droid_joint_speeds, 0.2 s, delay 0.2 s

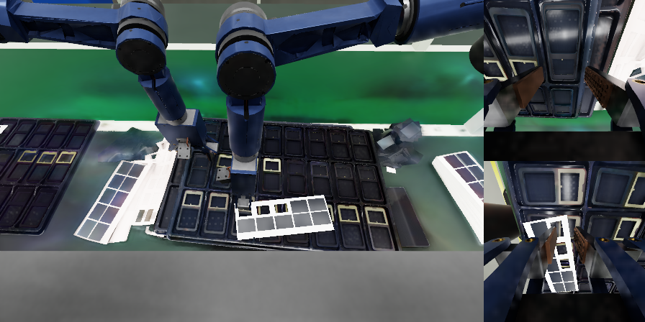R joints -158 -85 81 -69 77 6, 237 0 88, 0 0 -100, 100 -8 0, 25. L joints -11 58 -97 86 -73 -76, 367 121 67, 16 -6 -99, 11 99 -4, 57. Torso joints 84. Base. Head 0 57. Camera 22 2 570, 55 1 -84, 0 -100 -1

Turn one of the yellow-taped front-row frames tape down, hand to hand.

[0.01, -0.17, -0.20, 0.02, 0.02, -0.03, 0.65, 0.02, -0.33, -0.15, -0.20, 0.20, 0.23, 0.13, 0.000, 0.000, 0.000, 0.00, 0.00, 0.00]
